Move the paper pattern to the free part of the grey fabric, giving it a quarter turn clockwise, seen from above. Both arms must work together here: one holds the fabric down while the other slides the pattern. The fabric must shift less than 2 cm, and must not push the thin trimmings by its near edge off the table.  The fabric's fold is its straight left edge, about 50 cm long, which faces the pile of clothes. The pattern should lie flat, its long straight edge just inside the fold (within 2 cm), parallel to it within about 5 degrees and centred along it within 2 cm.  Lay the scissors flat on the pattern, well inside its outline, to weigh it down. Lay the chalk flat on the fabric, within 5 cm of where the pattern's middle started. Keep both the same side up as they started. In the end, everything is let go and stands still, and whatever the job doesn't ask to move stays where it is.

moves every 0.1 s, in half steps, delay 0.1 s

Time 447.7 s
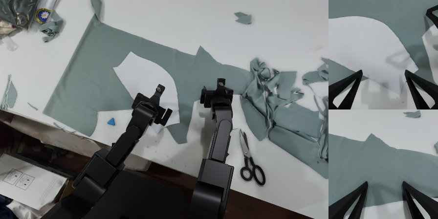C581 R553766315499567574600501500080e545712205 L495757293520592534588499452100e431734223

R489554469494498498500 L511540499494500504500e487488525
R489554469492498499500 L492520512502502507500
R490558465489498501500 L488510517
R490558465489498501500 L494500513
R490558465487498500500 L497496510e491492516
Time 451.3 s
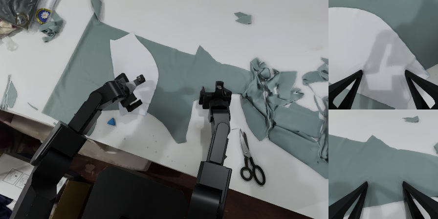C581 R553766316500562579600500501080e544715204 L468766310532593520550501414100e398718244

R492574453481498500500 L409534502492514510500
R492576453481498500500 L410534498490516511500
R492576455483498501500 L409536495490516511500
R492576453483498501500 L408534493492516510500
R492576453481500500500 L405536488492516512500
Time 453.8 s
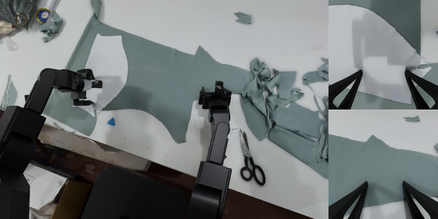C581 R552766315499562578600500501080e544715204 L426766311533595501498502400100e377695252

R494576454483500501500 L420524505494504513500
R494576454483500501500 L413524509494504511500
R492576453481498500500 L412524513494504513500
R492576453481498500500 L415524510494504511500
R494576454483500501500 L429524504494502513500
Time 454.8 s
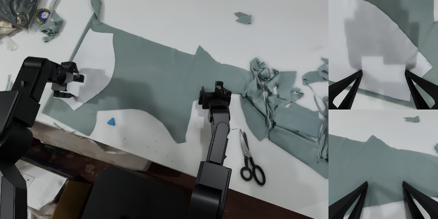C581 R552766316499562578600500501080e544715204 L406766318527596498489501401100e383681260

R494576454483498501500 L494490498e497486503
R494576454483498501500 L493488496e491488501
R494576454481500500500 L488492498
R492576453481500500500 L506494500
R494576454481498500500 L517498499
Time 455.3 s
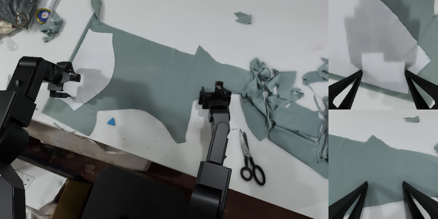C581 R552766316499562578600500501080e544715204 L402765317525597497491500400100e382679260

R494576454483498501500 L520498498501506496500
R494576454483500501500 L520498498501506496500
R494576454481500500500 L514498496
R494576454481498500500 L507500498
R494576454481498500500 L504502499
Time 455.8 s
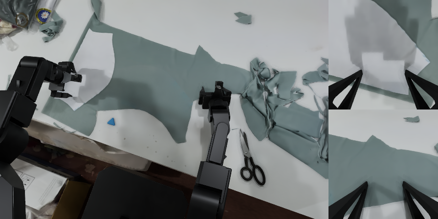C581 R552766316499562578600500501080e544715204 L405765317526597497489500401100e381679260

R494576454481500500500
R494576454481500500500
R494576454481498500500 L501510498
R494574454481498500500 L501518498
R495576452481500500500 L501526492
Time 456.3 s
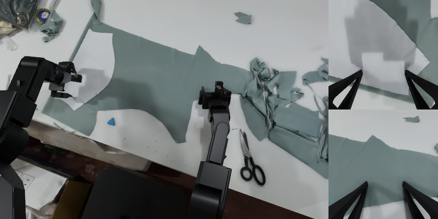C581 R552766316499562578600500501080e544715204 L404765317526596498488501401100e382679260

R494576454481500500500 L502534486
R494576454483498501500 L506532483
R494576454483498501500 L506536475
R494576454483500501500 L499530479492500499500
R494576454481500500500 L491526482490504499500
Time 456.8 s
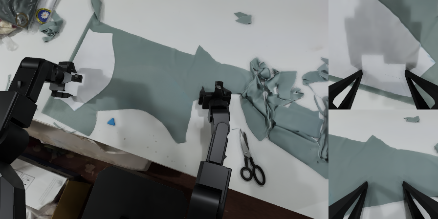C581 R552766316499562578600500501080e544715204 L404766318527596499488503401100e383679260

R494576454481498500500 L487526489491502503500
R494576454483498501500 L485524493494502506500
R495576452481500500500 L484518492498498506500
R494576454481500500500 L485514495502498507500
R494576454483498501500 L487506496
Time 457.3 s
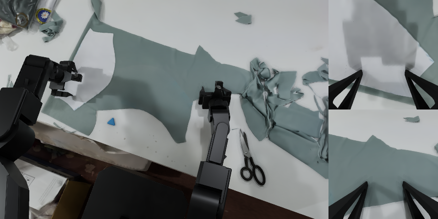C581 R552766316499562578600500501080e544715204 L404766319527596497486500401099e388678262

R494576454483498501500 L484498497
R494576454481500500500 L489492496
R494576454481500500500 L494486498
R494574454481498500500 L494492498
R494576454481498500500 L502494501
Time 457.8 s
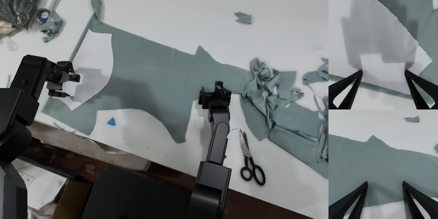C581 R552766316499562578600500501080e544715204 L401766318524597496486499401099e385678261

R494574454481500500500 L506498500
R495576452481500500500 L508498501e506496502
R494576454483498501500 L504498501e506496502
R494576454483498501500 L489498503
R494576454483500501500 L507494504
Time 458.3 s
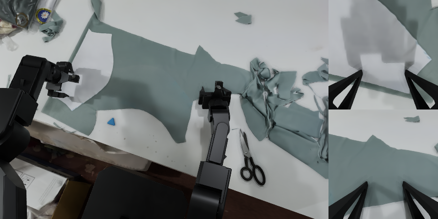C581 R552766316499562578600500501080e544715204 L401766317524597496486499401099e385677261

R494576454481500500500 L507494504
R494576454481498500500 L503496503
R494574454483498501500
R497576453481500500500
R494576454481500500500
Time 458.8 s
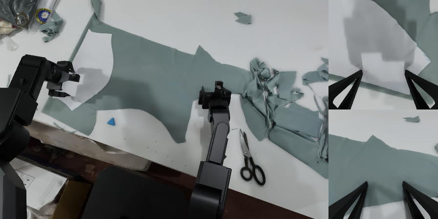C581 R552766316499562578600500501080e544715204 L402765318526596496486500401099e385677261

R494576454483498501500
R496562461481498500500 L498494499500496500460
R498550468481500500500 L498488499500494500460
R499534477483500501500 L503474499499492496474
R503522484487500500500 L509464497500488494494
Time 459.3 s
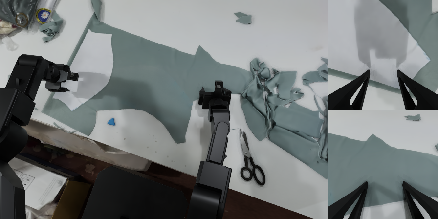C581 R552766315499564577600500501080e544714204 L401763318525597497491499400060e381677260

R504506493489500501500 L526458483502484492500
R508492502491500501500 L537462466502480492500
R505482504494498500500 L541496440501482492500
R504474499494498500500 L547516433502484494500e434556438
R508440490494496498500 L557512430502486494500e446538447
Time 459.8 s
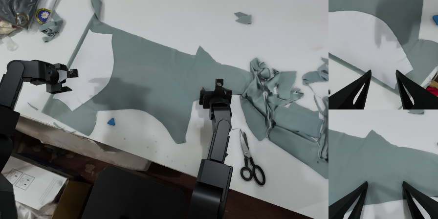C581 R552765314499571570600500502080e545714204 L409754313532595506516501401057e363686248

R512408483494496498500 L557504430501488498500
R538424441497496497500 L560510425499486496500
R561462398492494498500 L560510425502486494500
R575502369487496496500 L558504426502484494500
R573512366487496494500 L560500427500484494500
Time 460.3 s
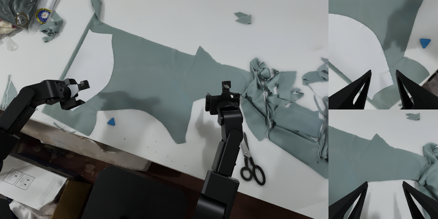C581 R559752298494578562600501508080e550720191 L420754300531594515537503407057e354693238

R564500376491494495500 L562502428501484492500
R563492378491494495500 L562504426501484492500
R568496375487496494500 L563504424500484494500
R568502371485496493500 L567502425501484492500
R565504372487494496500 L573502425501486490500
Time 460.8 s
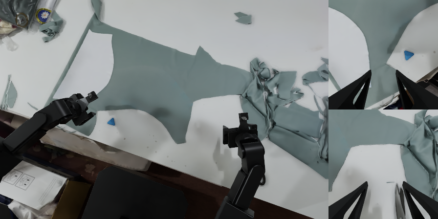C581 R571753271492584554599501514080e559726170 L429753289530593523556503417057e352700231

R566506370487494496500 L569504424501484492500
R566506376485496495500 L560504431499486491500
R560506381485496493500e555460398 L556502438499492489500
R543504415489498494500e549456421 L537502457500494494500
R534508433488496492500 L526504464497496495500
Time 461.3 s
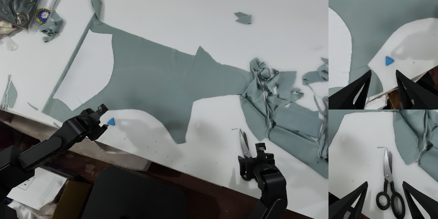C581 R588753239492589544598500517080e569723147 L441753276530591530568501427057e357710227

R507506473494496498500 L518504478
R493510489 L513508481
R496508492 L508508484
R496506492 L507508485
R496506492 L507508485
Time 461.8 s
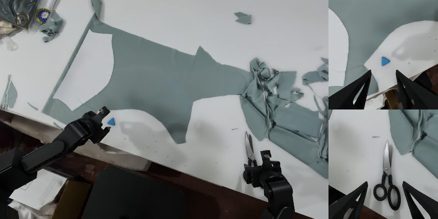C581 R589752237492590543598500518080e573719142 L443752275530590530569501428057e358712227

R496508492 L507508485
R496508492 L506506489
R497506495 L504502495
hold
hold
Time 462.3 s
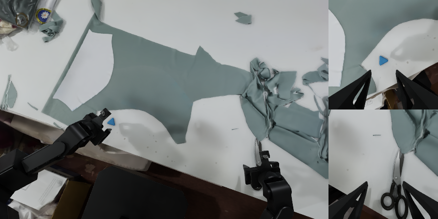C581 R589753237492590542598500519080e573719141 L443754274531591529569500428057e358713226

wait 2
R511502493500504500480 L504506501
R520504483500508500480 L505512504
R544512462500516500491 L508530507
R567514444500524500500e519472447 L509544511
R569532457498520499500e521472463 L506558513496500505500
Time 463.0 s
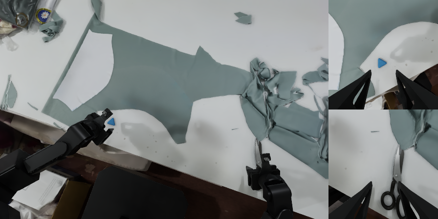C581 R593756232495590544599501510059e573719139 L446755275533589531569500428057e360714226

R552550477497510497500 L505562510496500505500
R520560502497508501500 L503552511496498505500
R497552516498504506500 L499544510496498505500
R499526521 L498532508
R506508519 L496522505
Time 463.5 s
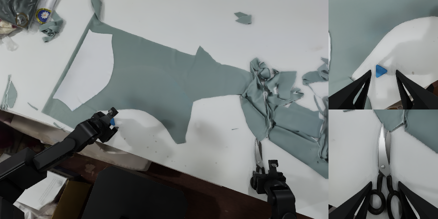C581 R600766229498591542600500506060e574717136 L448764277532590530569499427057e363717226

R509498511 L496514505
R504498508 L497512503
R504498508 L497510503
R504498508 L496510505
R504498508 L494510504
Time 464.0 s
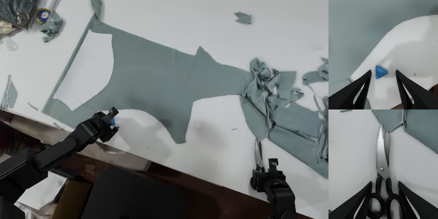C581 R600767230498591542600500505060e574717137 L448766277532590529569499427057e364718226

R504498508 L497506503
R502498507
R501498504
hold
hold
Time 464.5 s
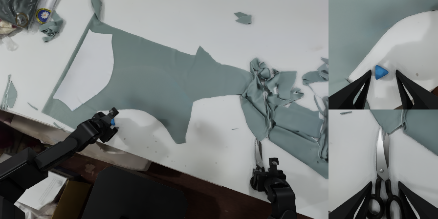C581 R600767230498590543600500505060e574717138 L448767277531591529569500427057e364718226

hold
R500500500500500500460 L497500501500500500464
R500500500500500500460 L497500501500500500464
R500500500500500500470 L500500500500500500478
R500500500500500500482 L500500500500500500493
R500488500500500500482 L500494500500500500493
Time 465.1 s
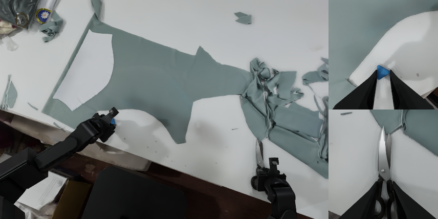C581 R600766231498590543600500505034e574717138 L448767277531591529569500427029e364718226

R500476500500502500482 L498490499500498500493
R490444505501506498490 L502474501
R473416512503506499490 L504462501500498500490
R427426531509504497490 L519444519503496497490
R390458542509506497490 L537430533506496496504
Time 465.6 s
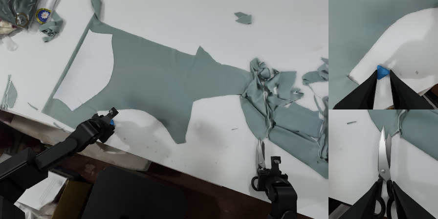C581 R597755232502591541600499497034e572719139 L447765276527592527571500429029e367718228

R355488545506504502490e455546517 L559440551506494494500
R352494542504504501490e459540522 L573460560507494492490
R359492538501502496490 L569482565503490497490
R362486541506506500490 L556494567500488500504
R353490544505504504490e443540551 L561494564500490500500
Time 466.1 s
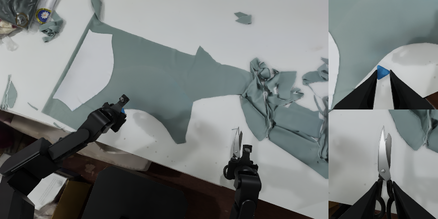C581 R566755243508591541599498485034e560730147 L462757289529591531575499434029e380718237

R353490544505504504490e448530555 L561494564502490501490e573482547
R365484546504504499490 L561494564502490501490e575478546
R368478549506506502490 L559494565500492500504
R359480551507506504490 L559494564500490500500
R357488546505506504490 L559496564499488502490
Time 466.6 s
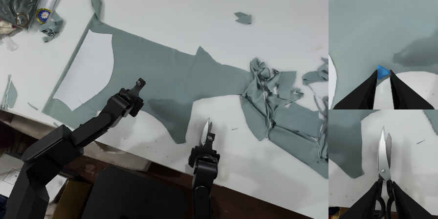C581 R533755253511591540597499476034e541739161 L477757303526591533580499440029e398714246

R366492544503506503490e426510571 L557502559500492500490
R367494547501506503490e400512562 L549508556500492500504
R378500544499506497490 L522524537499494502500
R362516535497512516490e364506542 L506536519499496504490
R414550512496506507490e443500515 L498536508
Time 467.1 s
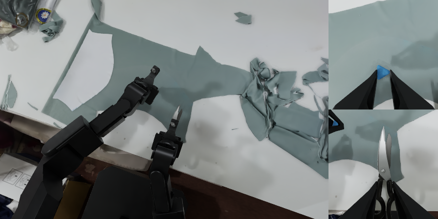C581 R499752266512589543594503467034e516743175 L487760313524591535583500444029e413711250

R471574499494498498490 L499532502497498501504
R503570490494502500490 L503520499
R503562484492502499490 L503516497500500500490
R504542487e521502492 L503508499
R503524490e530498499 L503506499500502500504
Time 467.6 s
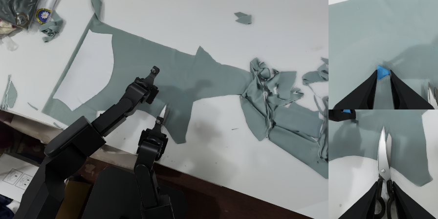C581 R494765266513591540594502466034e509743176 L487765314523591535583500445029e415711250

R508512494 L504502499
R506500502 L503502499498500499490
R506498502 L505500497
R506498502 L505500497501500498504
R504498501 L503498499
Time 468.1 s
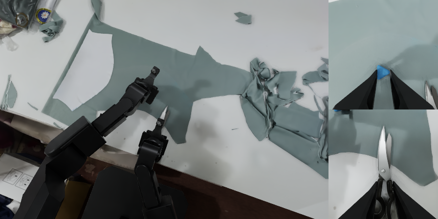C581 R495766265514591540595500467034e512743176 L487765314523591535583500444029e415711250

R504498501 L503498499500500500490
R504498499
R504498501 L502498501501500498504
hold
L500498500500500500490
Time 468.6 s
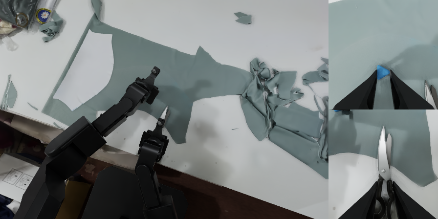C581 R495766265514591540595500467034e512743176 L487765314524591535583500444029e415711250

hold
L500500500500500500504
R500500500501500503516 L499498502500500500516
R500500500500500500516 L500500500500500500516
R503488499500502500513 L500490500500498500511
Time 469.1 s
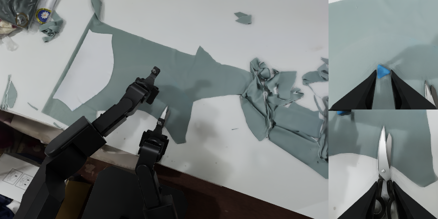C581 R495766265513591540595501468047e513742177 L487765314524591535583500444042e415711250

R501476498e522494511 L500480500
R504442499507502498500e530490518 L502454501501496498500
R510416501510500495500 L502432501503494499500
R546422481513502498500 L506424481505494497500
R578440462513502498500 L505424466505492497500
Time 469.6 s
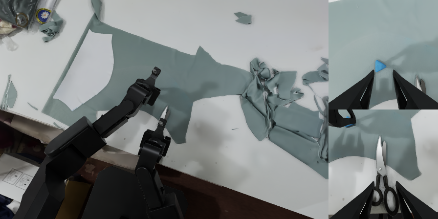C581 R497753265515589544595499469049e518742176 L488758311520592534586500449043e415712249

R619472438511510499500e507530408 L512450437506494496500
R617504420506514508500 L516480413506496496500
R620498428508506496500 L513514391500498500500
R632490432510510495500 L511518390497496501500
R619492432508508494500 L517504398501496498500
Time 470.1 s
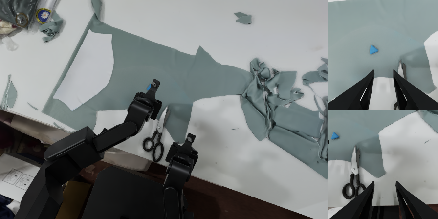C581 R524748252519585549593501463049e527744161 L489751295517591538590501457043e413717246

R608496432507506498500 L524496401503496497500
R580498448505506497500 L528502389499498496500e513514485
R554500463503506497500 L527506387497498497500e516508490
R517506480 L518502401500500500500
R503508484 L520504408501498498500
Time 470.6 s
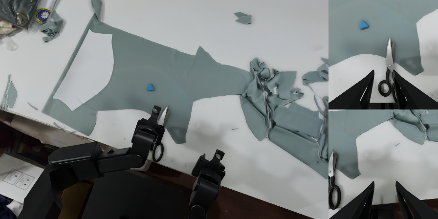C581 R545746242523581554592500460049e540742147 L491751271514590541594501467043e415720242

R497510489 L517508423
R497508489 L509490465509508505500
R497508489 L506480500505498497500e512466527
R497508489 L503486503506504502500
R498508493 L499492502
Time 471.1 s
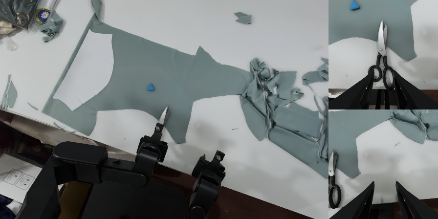C581 R545747241523581553591500460049e540742146 L494754258513591539595500468043e420716246

R499504496 L501494503
L503490505
L500492506
L501492504
L499496502
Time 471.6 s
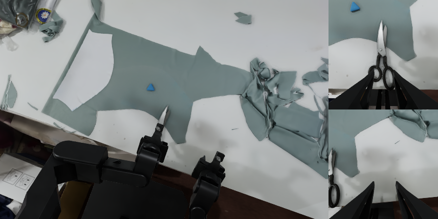C581 R545747241523582553591500459049e539742145 L494753258513591539595500467043e420715246

hold
hold
hold
L498506506500500500517
L499512510500500500517
L497532516496500499509
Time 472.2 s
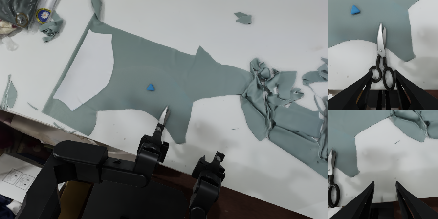C581 R545747241523582553591500459049e539742145 L495753259515590541594500466059e420715246

L496544524
L487564521492494504500e489528477
L489570520492496506500e494522481
L492550525499496504500
L490548511495492503500
